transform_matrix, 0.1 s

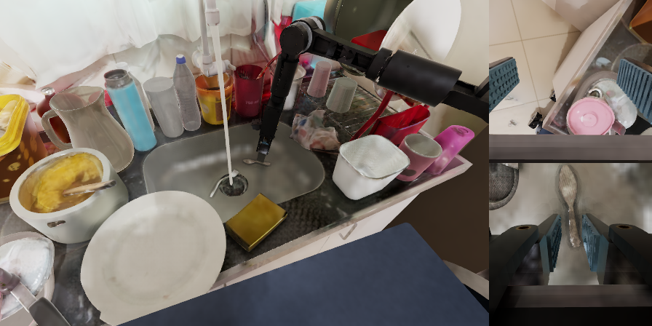R 567 -255 46, 5 9 -99, 82 -58 -1, 20. L 351 500 303, 30 1 -95, 62 -76 19, 84. Base. Head -19 47. Camera 102 -22 573, 63 -24 -74, -32 -95 3
right matrix: 0.576 0.816 0.048 0.567 0.811 -0.578 0.090 -0.255 0.101 -0.013 -0.995 0.046; gripper: 0.020
left matrix: 0.722 0.622 0.301 0.351 0.650 -0.760 0.013 0.500 0.237 0.187 -0.953 0.303; gripper: 0.084
base: 0.000 0.000 0.000
head: -0.329 0.820

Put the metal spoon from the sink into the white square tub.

right matrix: 0.495 0.864 0.094 0.565 0.845 -0.504 0.181 -0.259 0.203 -0.010 -0.979 0.046; gripper: 0.029
left matrix: 0.722 0.623 0.302 0.351 0.650 -0.760 0.012 0.501 0.237 0.187 -0.953 0.303
